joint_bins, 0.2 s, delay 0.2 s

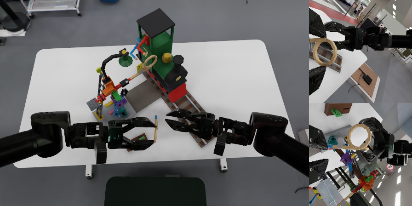R joints -44 -56 81 -81 2 -48 -3, 400 -55 146, 27 95 -13, 67 -9 74, 19. L joints -68 59 -106 -104 5 -31 -4, 335 -4 159, 8 -95 -29, -72 15 -67, 57. Camera 161 -12 856, 39 1 -92, 0 -100 -1

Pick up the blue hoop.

129 129 129 130 126 127 129 56 130 127 128 130 125 127 132 43
